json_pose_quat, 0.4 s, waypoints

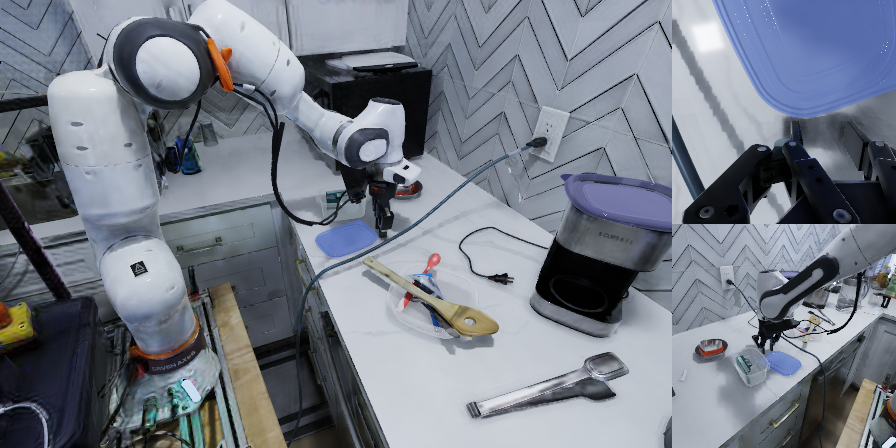R 551 68 15, 0 0 -100, 33 94 0, 40. Camera 125 -547 544, 35 75 -56, 89 -45 -4
{"arm": {"position": [0.551, 0.068, 0.015], "rotation": [0.001, 0.169, 0.986, 0.000], "gripper": 0.040}}

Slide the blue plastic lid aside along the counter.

{"arm": {"position": [0.531, 0.053, 0.016], "rotation": [-0.004, 0.110, 0.994, 0.003], "gripper": 0.017}}
